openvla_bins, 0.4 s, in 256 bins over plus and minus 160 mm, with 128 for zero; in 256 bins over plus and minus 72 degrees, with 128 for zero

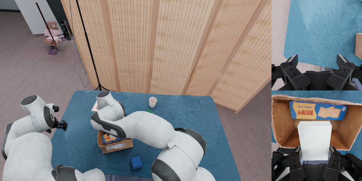R -151 285 943, 8 81 58, 96 -22 19, 52. L -499 257 894, -2 65 76, 99 -11 11, 85. Camera 1129, 1 -65 -76

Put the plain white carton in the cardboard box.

126 132 133 128 129 129 35 128 128 128 128 128 128 254
